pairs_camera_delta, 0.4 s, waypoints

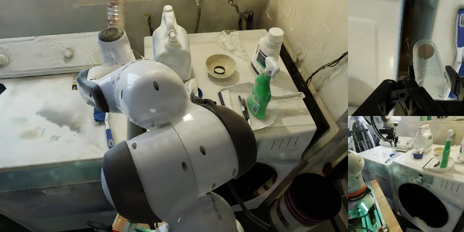R -165 -45 963, 0 49 87, -98 15 -9, 47. Camera 979, -1 -61 -80

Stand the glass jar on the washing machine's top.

position x=+125 y=-25 z=+6 rotation rx=+2.5 ry=+12.9 rz=+17.9 grip=-40
